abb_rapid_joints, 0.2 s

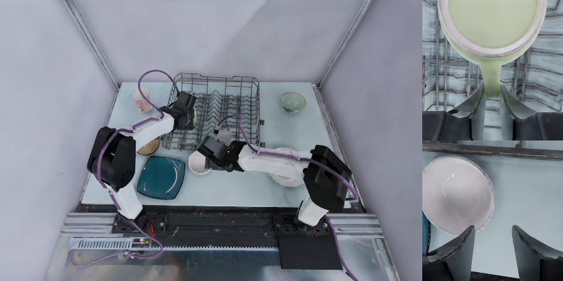R joints 61 99 67 -33 22 58, 225 17 90, 53 16 -83, 1 -98 -19, 42. L joints -27 104 73 -24 -17 -21, 405 142 99, 62 1 -79, 1 -100 -1, 13. Camera -119 12 855, 51 2 -86, 1 -100 -2
T_ROB_R: MoveAbsJ [60.6,99.1,67.3,-32.6,22.4,58.0], vmax, fine, tool0;
T_ROB_R: g_MoveTo 42.0;
T_ROB_L: MoveAbsJ [-26.9,104.2,73.1,-24.1,-17.2,-21.4], vmax, fine, tool0;
T_ROB_L: g_MoveTo 13.2;

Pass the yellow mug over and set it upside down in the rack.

T_ROB_L: MoveAbsJ [-26.9,104.2,73.1,-24.1,-17.2,-21.7], vmax, fine, tool0;
T_ROB_L: g_MoveTo 0.0;
